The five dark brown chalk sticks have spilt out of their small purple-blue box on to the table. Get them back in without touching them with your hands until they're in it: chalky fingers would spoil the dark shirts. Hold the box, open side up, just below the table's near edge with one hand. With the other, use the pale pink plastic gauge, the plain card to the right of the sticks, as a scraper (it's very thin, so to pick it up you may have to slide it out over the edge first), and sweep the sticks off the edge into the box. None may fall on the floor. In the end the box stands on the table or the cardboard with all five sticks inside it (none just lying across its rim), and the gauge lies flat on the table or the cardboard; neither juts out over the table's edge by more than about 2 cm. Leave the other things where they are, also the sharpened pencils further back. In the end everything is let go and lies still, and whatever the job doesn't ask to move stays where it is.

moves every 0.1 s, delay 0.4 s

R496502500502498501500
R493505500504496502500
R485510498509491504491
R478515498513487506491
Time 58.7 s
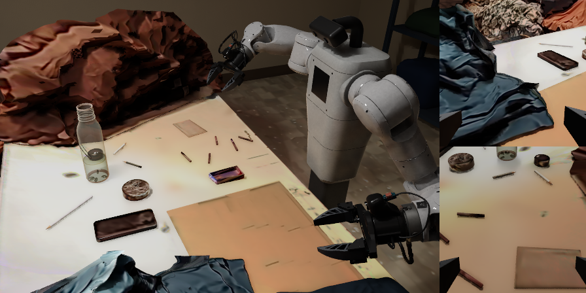C531 R496654604436558450438499579089e615622630 L549651406405528511512504599090e641667464

R473518497515484507486
R471520498516484507491
R470520497517483508487
R470520497517483508491
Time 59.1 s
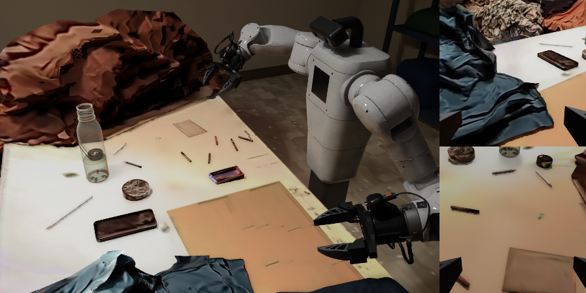C531 R492657604437560450432488572084e610621633 L549651406405528511512504599090e641667464

R470521497517483507486
R470521497517483508490
R470520497517483508486
R470521498517483507491
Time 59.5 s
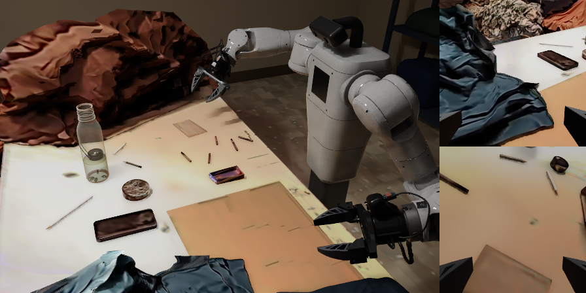C531 R479664604441565451420463548067e596618640 L549651406405528511512504599090e641667464

R470520497517483508487
R470521498517483508490
R474522498517484507488
R476522498516485507493
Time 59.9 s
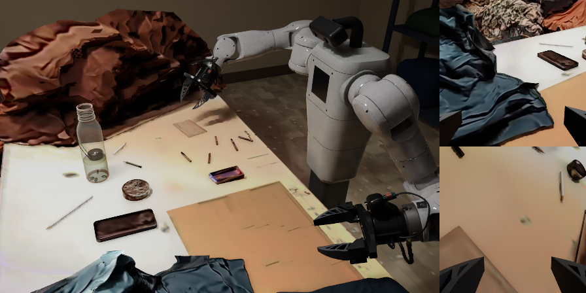C531 R467672603445570454418445515050e580615644 L549651406405528511512504599090e641667464

R485525498514486506494
R492528499513487505500
R498524499509491504500
R500517499506494502500
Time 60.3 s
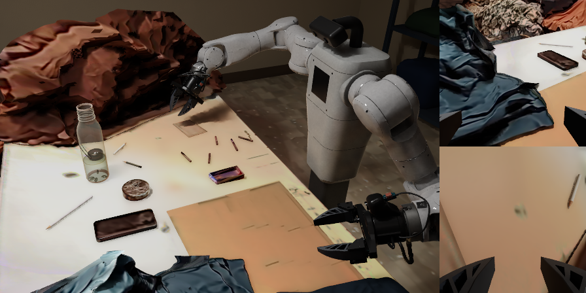C531 R455680603446574460426436481035e566613644 L549651406405528511512504599090e641667464

R502509500503497501500
R501503499
hold
hold
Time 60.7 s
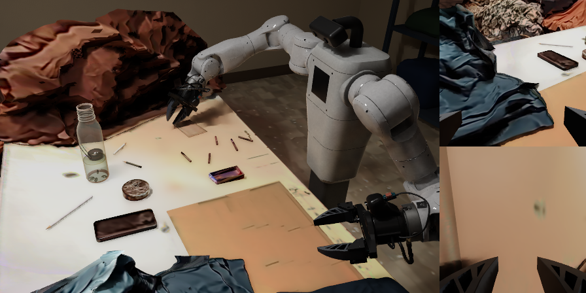C531 R451689603446576463436435459031e559612643 L549651406405528511512504599090e641667464

hold
hold
hold
hold
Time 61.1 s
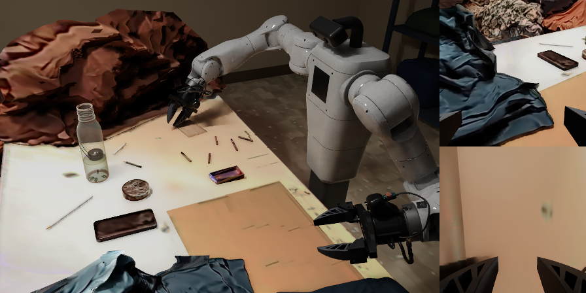C531 R451691602447576463437435457031e558612643 L549651406405528511512504599090e641667464

hold
R500502501
R500503501
R500504501
R500504500
R500504500
R500502500
R499502500
R499503500
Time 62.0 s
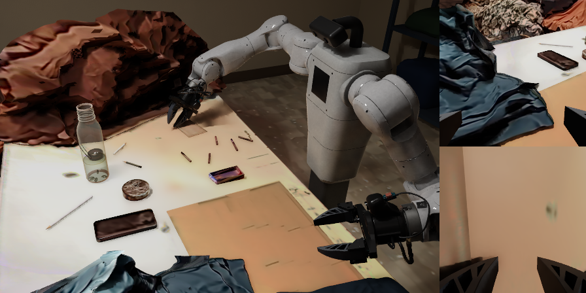C531 R451692603446576463437435457031e558612643 L549651406405528511512504599090e641667464

R500504500
R500504500
R499503500
R499503500
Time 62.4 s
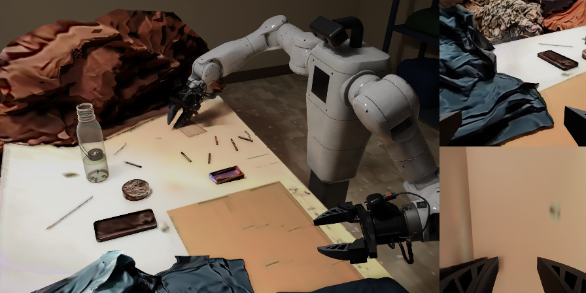C531 R451693603447576463437435457031e558612643 L549651406405528511512504599090e641667464

R499503499
R500504500
R501505500
R500500500500500500500
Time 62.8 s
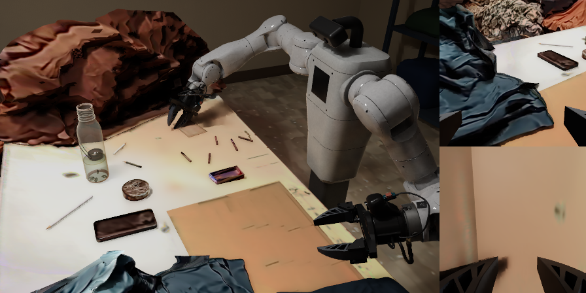C531 R451694603446576463437435457031e557612642 L549651406405528511512504599090e641667464

hold
hold
hold
R506502503
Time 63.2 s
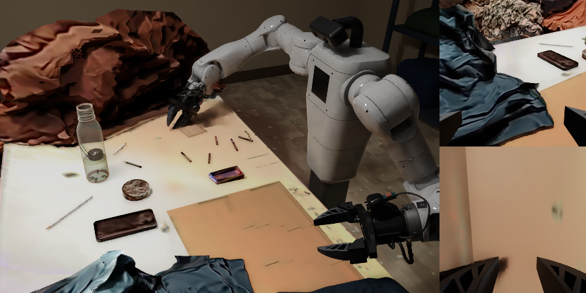C531 R451694602446575463438434457030e557612642 L549651406405528511512504599090e641667464

R513503506501500499500
R518503514500505498500
R521503520500509498500
R523503523500510499500
R525504524501511499500
R527504524501512499500
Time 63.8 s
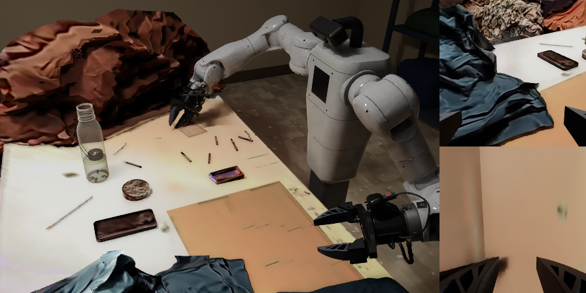C531 R453694604445576464437435458030e560612643 L549651406405528511512504599090e641667464

R527504522500511498500
R528504520500511498500
R528504520500511499500
R529504518500511499500
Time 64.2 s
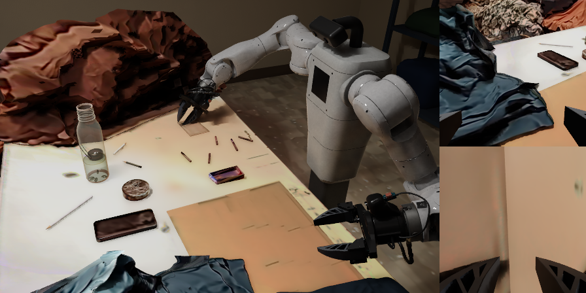C531 R461694612441576472432434468028e571612644 L549651406405528511512504599090e641667464

R530504517500512499500
R531504515500511498500
R530503513500511499500
R530503512500511499500
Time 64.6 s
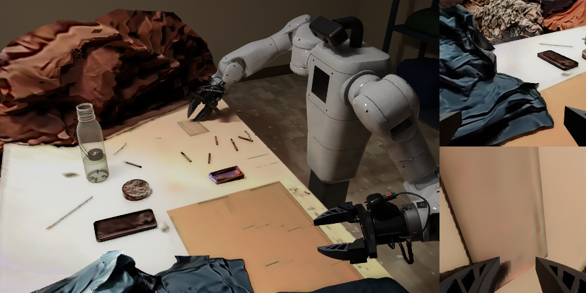C531 R471694620437576482427435479028e583612644 L549651406405528511512504599090e641667464

R531503511500511499500
R525503508500509499500
R519503505500506499500
R511503503499503499500
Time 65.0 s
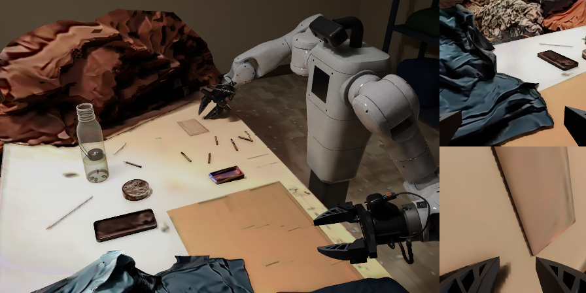C531 R483694626435576493425435491029e595610641 L549651406405528511512504599090e641667464

R506503501
R503503500
R503503500
R503503500
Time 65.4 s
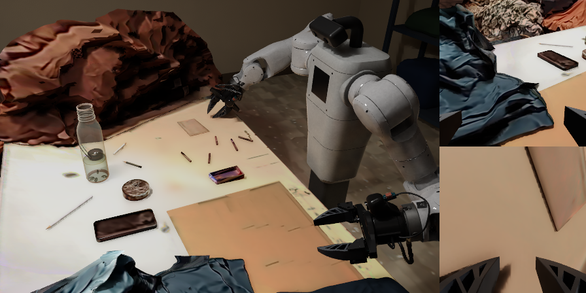C531 R491694629435576500424435499029e603609638 L549651406405528511512504599090e641667464

R502503500
R502503500
R502503500
R502496500500499498500
R502490500
R492486495501495497500
R482485489502492496500
R464490478503488494500
R453496470503484491500
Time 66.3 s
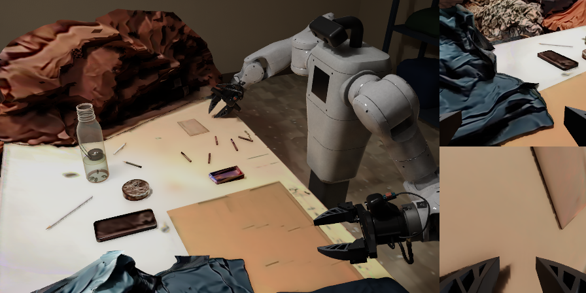C531 R492694629437577499423437500029e602609639 L549651406405528511512504599090e641667464

R442496462503480489500
R439495460503480489500
R443495463503482491500
R450496468503484492500
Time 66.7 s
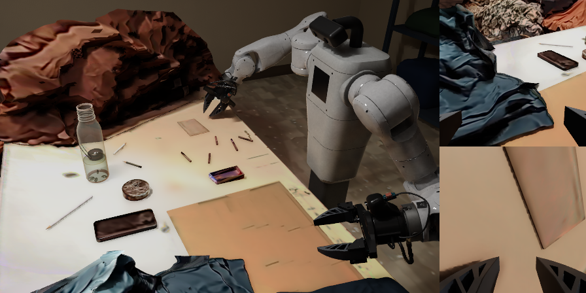C531 R485691623446584494417445488029e592608641 L549651406405528511512504599090e641667464

R467503480502489494500
R479509488500494497500
R492511496500497498500
R497509498
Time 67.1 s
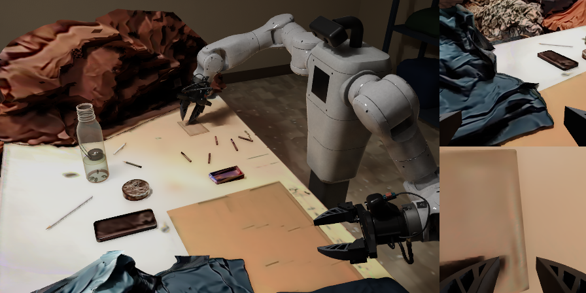C531 R464691609464592486415461463029e561611643 L549651406405528511512504599090e641667464

R498506499
R498505499
R498502498
R500502499
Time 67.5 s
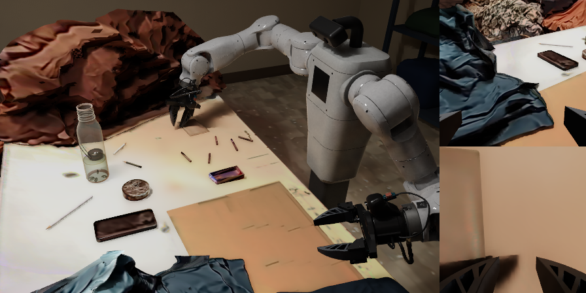C531 R457694605470594484417466456029e548611640 L549651406405528511512504599090e641667464

R500502499
R500502499
R501502499
R501502499
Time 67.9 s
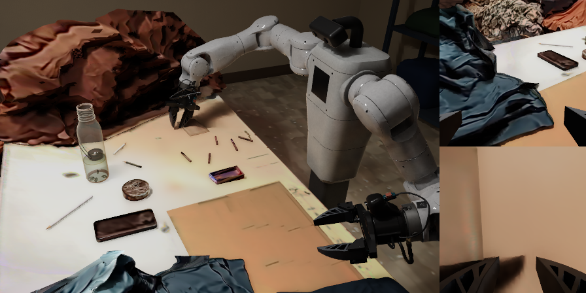C531 R456696605470594484417465456029e548611640 L549651406405528511512504599090e641667464

R500502499
R500502499
R504502501
R507502503
R511502507500503500500
R513503510500505499500
R516503513500507499500
R518503515501508499500
R521503516501508499500
R521503515500508499500
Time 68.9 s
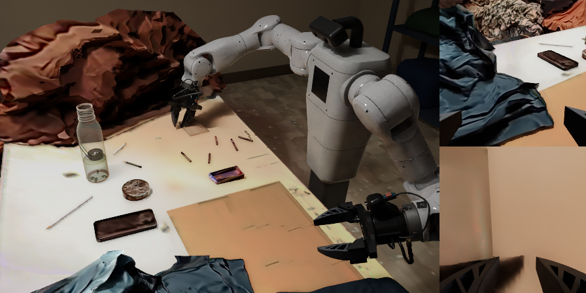C531 R459696607468594484416465459029e552611641 L549651406405528511512504599090e641667464

R521503514500509499500
R522503514500509499500
R523502512500508499500
R523503512500509499500
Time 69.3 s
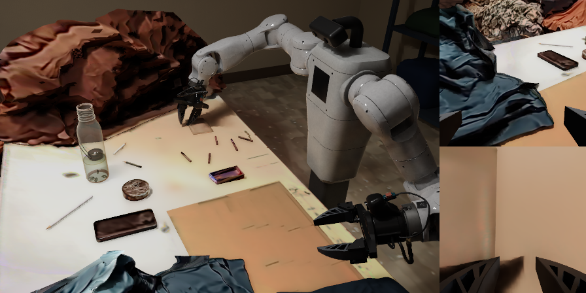C531 R465695611467594488412465467029e558611643 L549651406405528511512504599090e641667464

R523503511500509499500
R523503510500508499500
R523503509500508499500
R524503509500508498500
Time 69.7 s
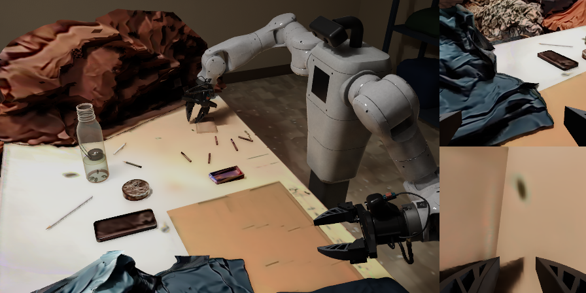C531 R473696617466594492409465479029e566610644 L549651406405528511512504599090e641667464

R523503508500508498500
R521503507500507499500
R516503504500505499500
R513503504500504499500
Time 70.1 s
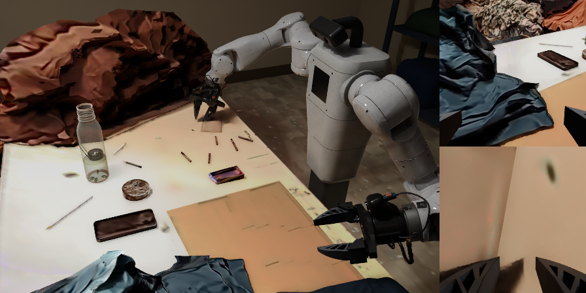C531 R480695621465593496407464490028e575609644 L549651406405528511512504599090e641667464

R508502502
R505502501
R503503500
R503503500
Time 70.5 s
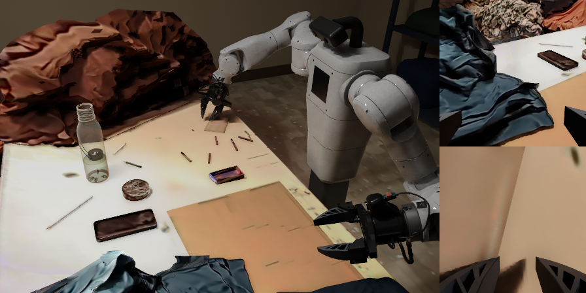C531 R487696623465594500406465498029e581609644 L549651406405528511512504599090e641667464

R503502500
R503502500
R503503500
R503503500
R502498500500498499500
R502493499500497499500
R499489493500492500500
R495485486500487501500
R496490473500482501500
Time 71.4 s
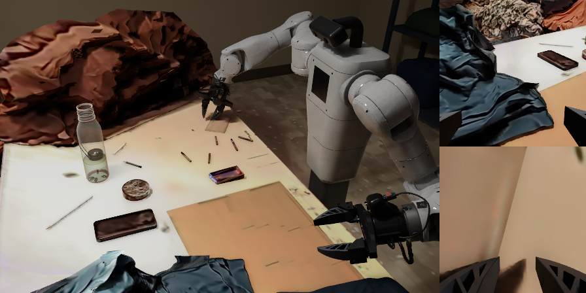C531 R488696623465594500406465499029e582608644 L549651406405528511512504599090e641667464

R496495463500478501500
R498498457500475500500
R498497458500475501500
R498498458500476501500
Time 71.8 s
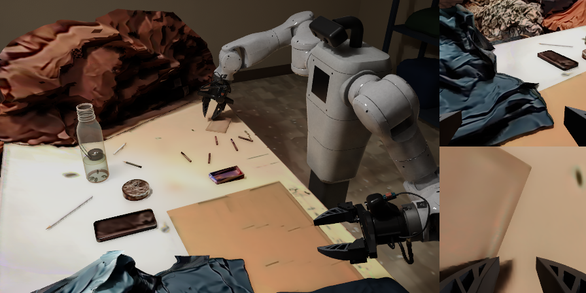C531 R488692619467594495407466485029e582608644 L549651406405528511512504599090e641667464

R498498459500477501500
R497502470499481500500
R497507482499486500500
R497509493500493501500
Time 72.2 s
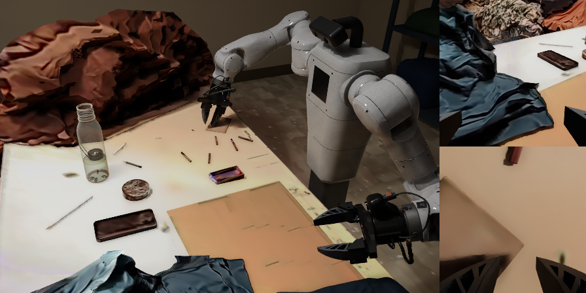C531 R488692601471594483420466451029e576608644 L549651406405528511512504599090e641667464

R499509497
R500507499
R499506499
R499503503
